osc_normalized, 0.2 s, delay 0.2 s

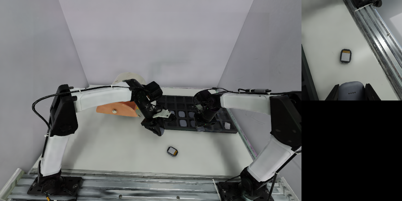R 307 -281 72, 17 1 -98, -16 99 -2, 43. L 197 -44 167, -30 -53 -79, -89 45 4, 40. Camera -174 2 672, 75 1 -66, 2 -100 2

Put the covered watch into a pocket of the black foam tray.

[0.074, -0.091, 0.004, 0.001, -0.001, -0.081, 0.24, -0.043, -0.099, -0.124, 0.004, 0.008, -0.045, 0.27]
